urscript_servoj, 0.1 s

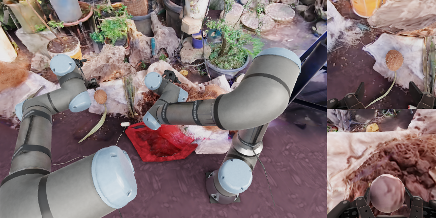R joints -36 -101 -123 -40 60 99, 507 -65 92, 46 -22 -86, -69 -70 -19, 67. L joints -65 -68 -131 -48 88 4, 429 341 223, 37 13 -92, 34 -94 0, 87. Camera -176 -25 942, 56 -2 -83, -4 -100 -1
servoj([-0.6326, -1.7576, -2.1403, -0.6976, 1.0502, 1.7197]) # right
rq_move(59) # right
servoj([-1.1306, -1.1797, -2.2879, -0.8436, 1.5360, 0.0756]) # left
rq_move(0) # left

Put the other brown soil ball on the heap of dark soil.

servoj([-0.6293, -1.7593, -2.1417, -0.6963, 1.0510, 1.7227]) # right
rq_move(159) # right
